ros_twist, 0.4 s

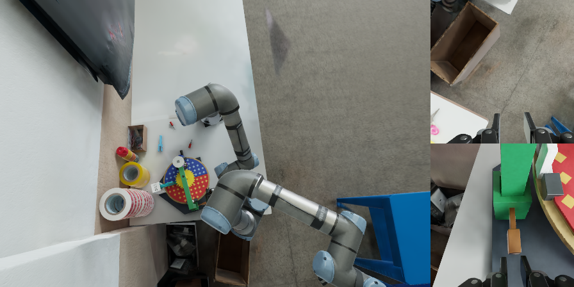R 241 206 42, 49 -7 -87, -14 -99 0, 18. L -89 640 391, 0 -1 -100, -99 -17 0, 29. Camera 219 244 1429, -11 -24 -96, -91 42 0

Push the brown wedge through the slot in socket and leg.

right_twist: {linear: {x: 0.003, y: 0.003, z: -0.008}, angular: {x: 0.01, y: 0.00, z: 0.00}}
right_gripper: {position: 0.000}
left_twist: {linear: {x: 0.000, y: 0.000, z: 0.000}, angular: {x: 0.00, y: 0.00, z: 0.00}}
left_gripper: {position: 0.029}
